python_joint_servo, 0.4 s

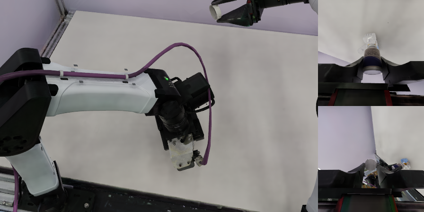R joints 13 125 131 -53 -55 53, 448 -44 301, 20 88 -43, -17 -40 -90, 39. L joints -55 99 67 -41 -1 103, 248 16 76, 18 -22 -96, -36 89 -27, 50. Camera -112 8 699, 54 10 -84, 17 -99 -1
right.servo_j([0.220, 2.190, 2.286, -0.925, -0.960, 0.918])
right.gripper.move(0.039)
left.servo_j([-0.966, 1.736, 1.167, -0.717, -0.025, 1.790])
left.gripper.move(0.050)

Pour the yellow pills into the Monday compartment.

right.gripper.move(0.000)
left.servo_j([-0.978, 1.589, 0.942, -0.393, -0.073, 1.791])
left.gripper.move(0.007)
